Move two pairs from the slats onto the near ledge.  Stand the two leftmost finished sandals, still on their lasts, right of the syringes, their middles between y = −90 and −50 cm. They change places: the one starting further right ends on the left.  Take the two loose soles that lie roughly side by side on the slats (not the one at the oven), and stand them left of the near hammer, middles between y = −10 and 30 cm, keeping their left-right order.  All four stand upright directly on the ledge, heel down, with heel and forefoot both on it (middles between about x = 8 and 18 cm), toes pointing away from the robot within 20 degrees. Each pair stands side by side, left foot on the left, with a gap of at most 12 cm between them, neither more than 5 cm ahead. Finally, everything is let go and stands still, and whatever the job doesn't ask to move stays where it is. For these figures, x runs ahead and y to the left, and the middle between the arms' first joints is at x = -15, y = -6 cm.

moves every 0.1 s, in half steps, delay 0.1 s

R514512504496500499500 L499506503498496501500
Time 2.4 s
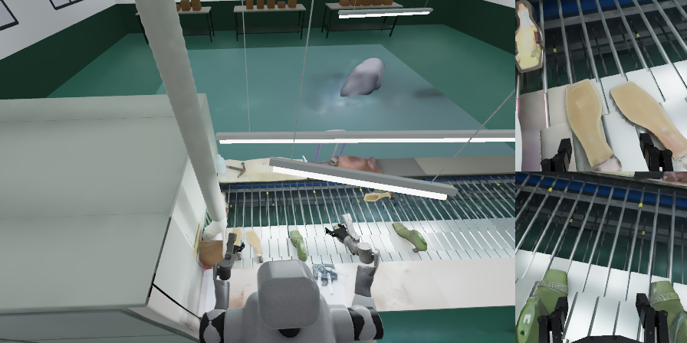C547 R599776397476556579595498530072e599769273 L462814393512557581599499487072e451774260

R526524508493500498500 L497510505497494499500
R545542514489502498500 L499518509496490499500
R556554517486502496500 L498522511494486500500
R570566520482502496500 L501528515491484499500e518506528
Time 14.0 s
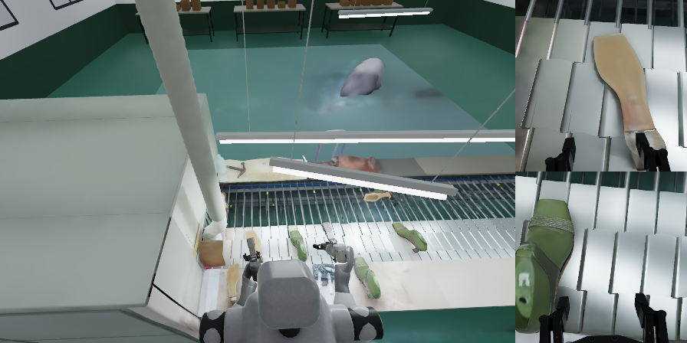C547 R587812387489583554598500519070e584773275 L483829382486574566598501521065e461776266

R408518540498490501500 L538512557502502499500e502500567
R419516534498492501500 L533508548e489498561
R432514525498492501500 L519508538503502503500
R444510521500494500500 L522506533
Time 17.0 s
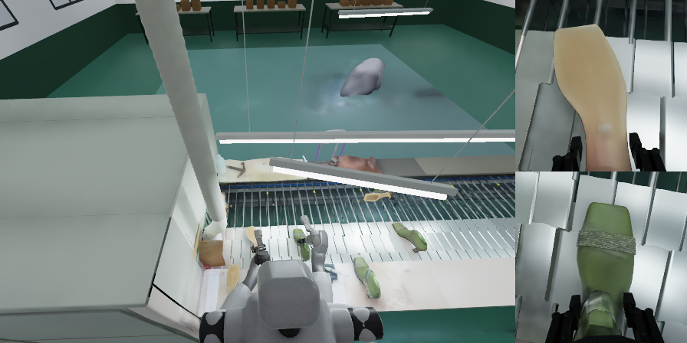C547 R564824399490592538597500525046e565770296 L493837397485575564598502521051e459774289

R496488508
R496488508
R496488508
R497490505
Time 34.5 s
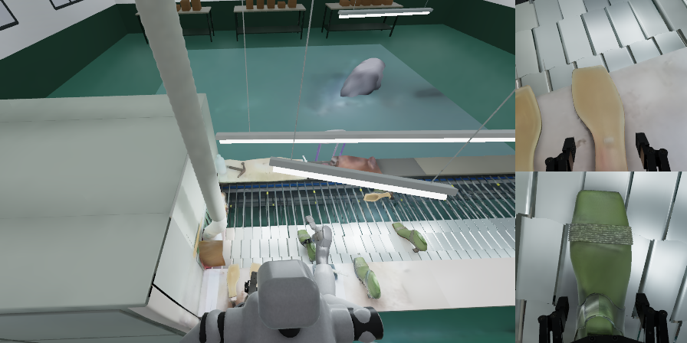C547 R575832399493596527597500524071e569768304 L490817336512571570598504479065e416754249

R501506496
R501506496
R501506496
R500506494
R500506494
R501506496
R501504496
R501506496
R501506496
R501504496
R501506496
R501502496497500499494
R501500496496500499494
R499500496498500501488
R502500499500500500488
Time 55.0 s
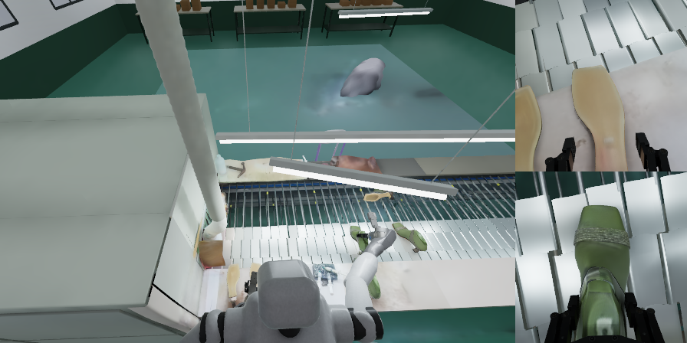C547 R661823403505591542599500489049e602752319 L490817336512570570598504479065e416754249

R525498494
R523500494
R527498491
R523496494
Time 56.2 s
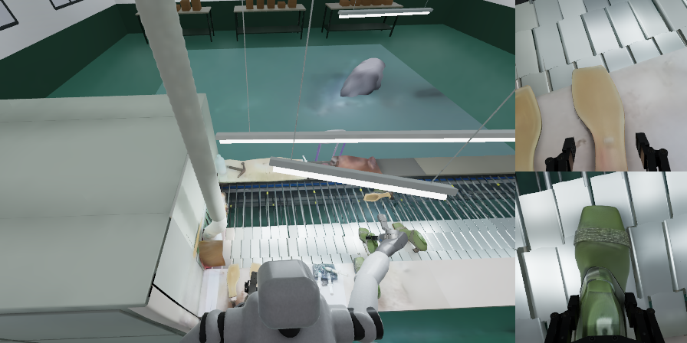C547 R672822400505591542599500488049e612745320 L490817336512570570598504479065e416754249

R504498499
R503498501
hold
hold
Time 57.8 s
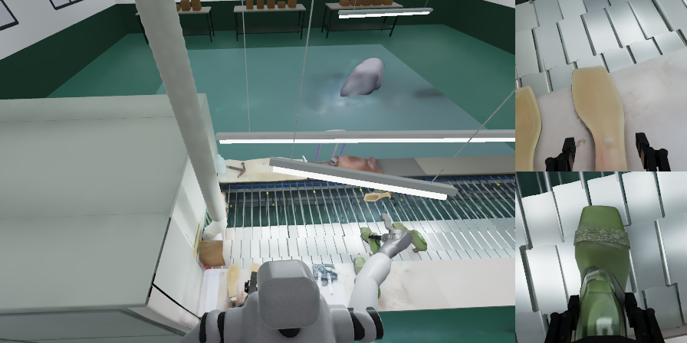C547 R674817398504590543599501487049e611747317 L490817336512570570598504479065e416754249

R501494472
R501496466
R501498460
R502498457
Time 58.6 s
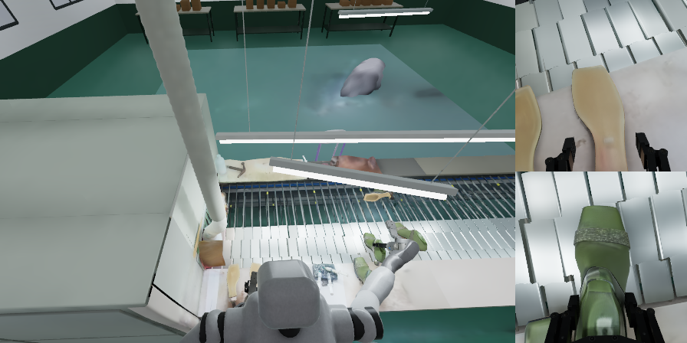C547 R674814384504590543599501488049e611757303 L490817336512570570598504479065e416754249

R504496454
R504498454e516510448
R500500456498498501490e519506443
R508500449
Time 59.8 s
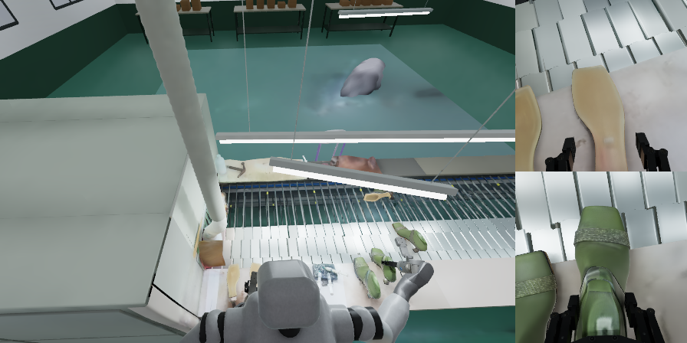C547 R676812358504591542599500490049e616760276 L490817336512570570598504479065e416754249

R500504458e514484440
R507504451
R504506461
R500506470502500499490
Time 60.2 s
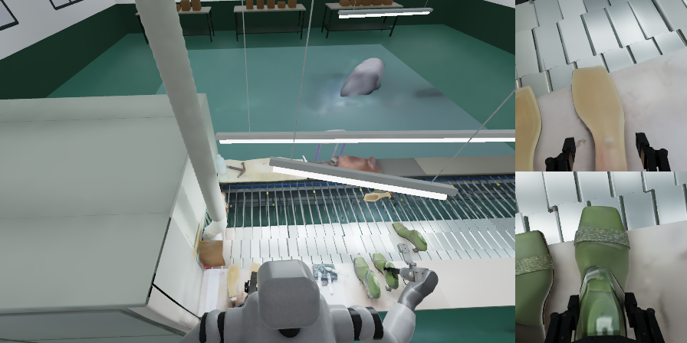C547 R676813350504591542599500490049e617759266 L490817336512570570598504479065e416754249

R499512477504500501490e499494466
R499518479504502501490e501492466
R502520476504500499490
R500516481508500499490
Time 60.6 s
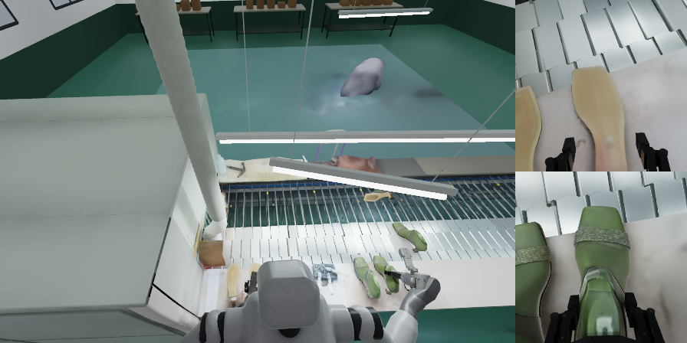C547 R676815346504589546599500490049e616758261 L490817336512570570598504479065e416754249

R499514485506502500490
R499512485508502499490
R499510485511500501490e487500473
R499508484511502501490e490498472
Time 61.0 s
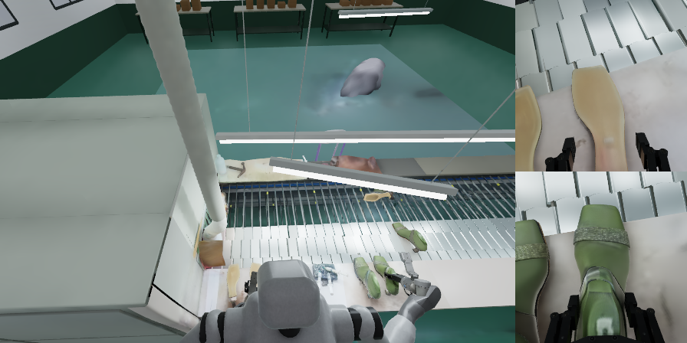C547 R676817345505585552600501490049e612760258 L490817336512570570598504479065e416754249

R502508480508502497490
R499506484508502499490
R499504490
R500502494
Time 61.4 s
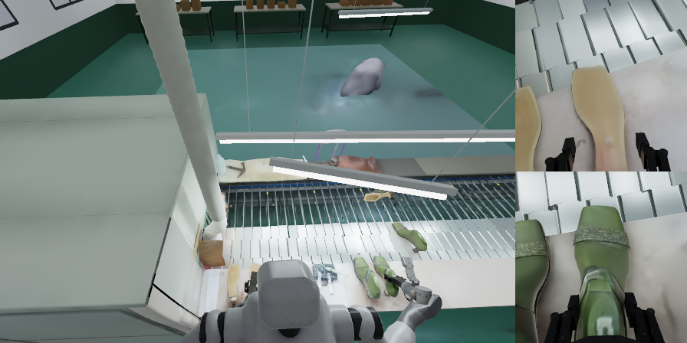C547 R676817343505582557599501490048e610760255 L490817336512570570598504479065e416754249

R501502496
R501502496
R501502496
R501502496
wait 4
R499502498500500500522
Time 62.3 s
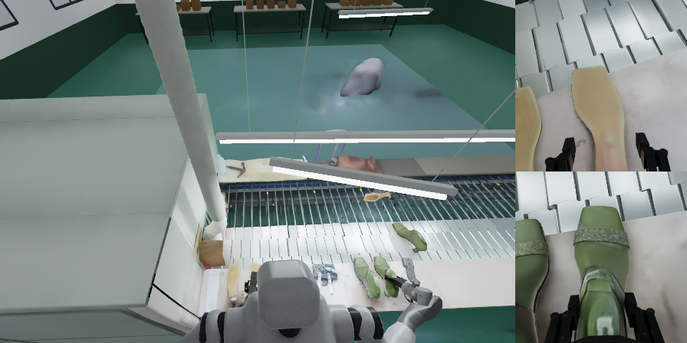C547 R676817342506582558599501489048e610761254 L490817336512570570598504479065e416754249

R499500498500500500522
R500502500498500501518
R497504499
R497504499
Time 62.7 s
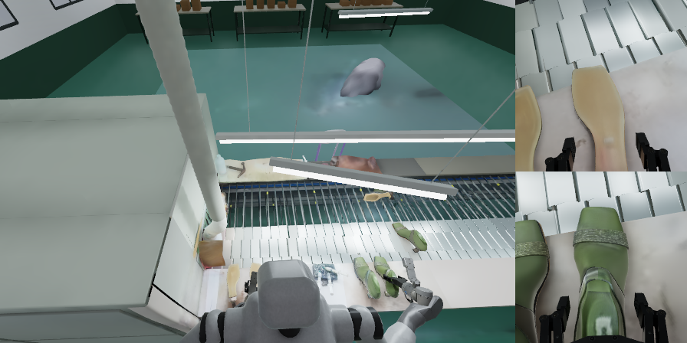C547 R676817342506581558599501489069e610760254 L490817336512570570598504479065e416754249

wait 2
R498486501
R499470503
R504444505501498497500
R504426505504500499500
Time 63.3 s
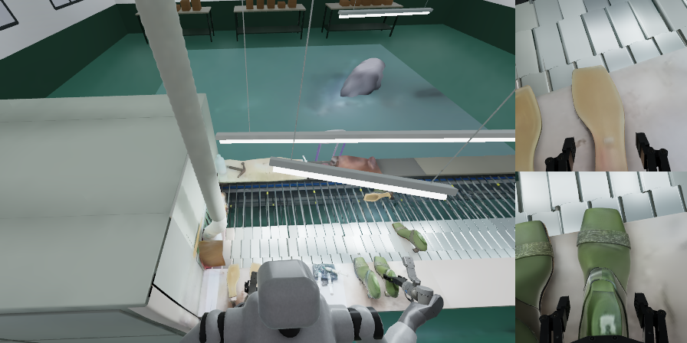C547 R675814342505582557599501490069e610760254 L490817336512570570598504479065e416754249

R504418505512500498500
R506418504520500497500e502484470
R504438499519500500500e500486470
R506460492512500498500
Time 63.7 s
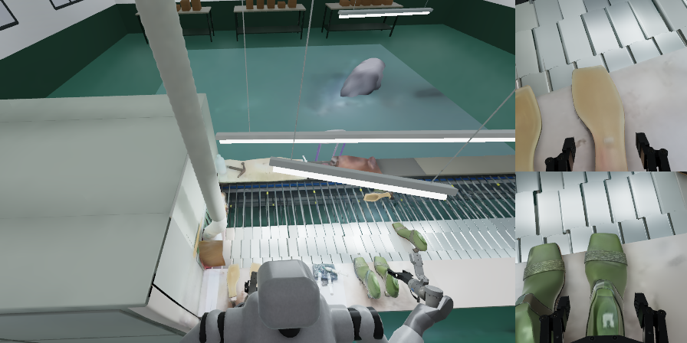C547 R675798344505576565599503490069e612757250 L490817336512570570598504479065e416754249

R503478497506500500500
R500494500
hold
hold
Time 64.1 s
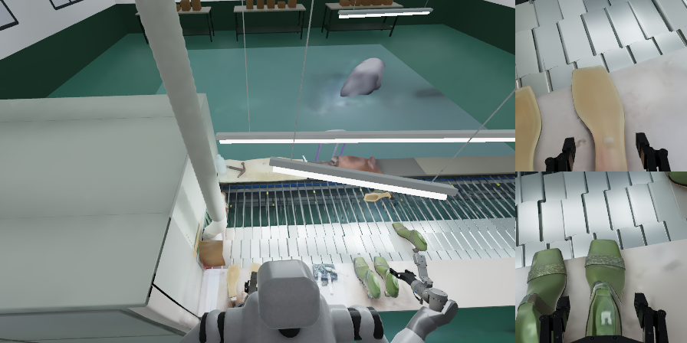C547 R675794343505573568600503490069e611757248 L490817336512570570598504479065e416754249

hold
hold
hold
hold
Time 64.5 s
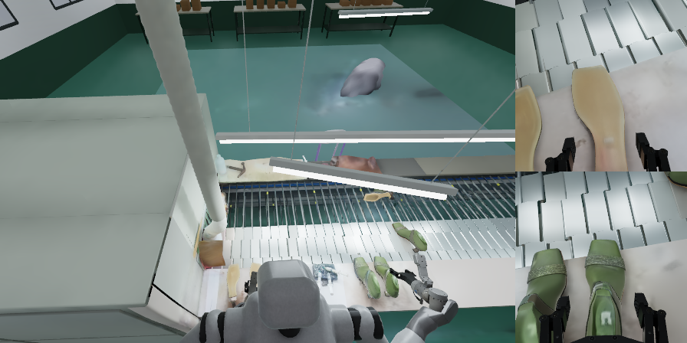C547 R675794343505573568600503490069e611757248 L490817336512570570598504479065e416754249

hold
hold
hold
hold
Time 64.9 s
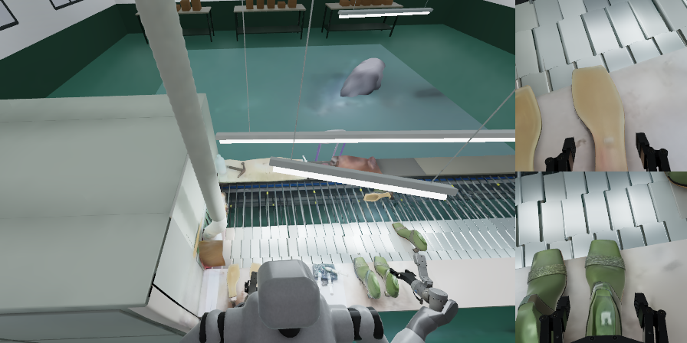C547 R675794344505573568599503490069e611757248 L490817336512570570598504479065e416754249

hold
hold
hold
hold
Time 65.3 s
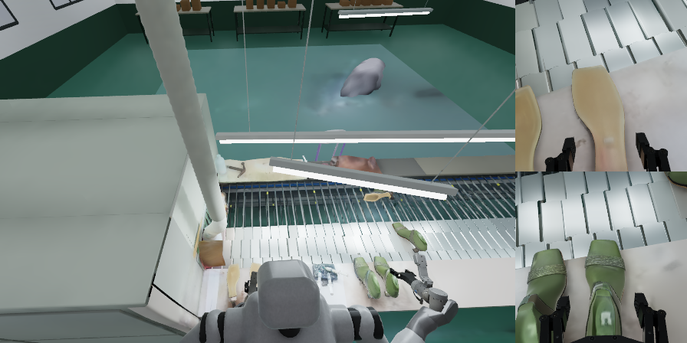C547 R675794344505573568599503490069e611757248 L490817336512570570598504479065e416754249

done
